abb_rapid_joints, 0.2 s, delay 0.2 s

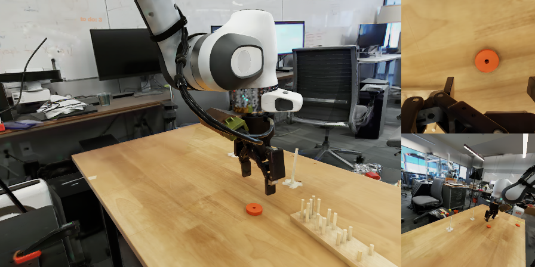R joints -1 30 3 -122 -6 153 17, 579 19 66, 2 -2 -100, 19 98 -1, 84. Camera 210 -357 357, 50 81 -31, 84 -54 -7
MoveAbsJ [-0.9,29.7,2.8,-121.7,-5.6,153.0,17.0], vmax, fine, tool0;
g_MoveTo 84.4;

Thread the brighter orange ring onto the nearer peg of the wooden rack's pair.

MoveAbsJ [-2.1,29.7,3.8,-121.2,-4.3,151.0,14.4], vmax, fine, tool0;
g_MoveTo 84.3;
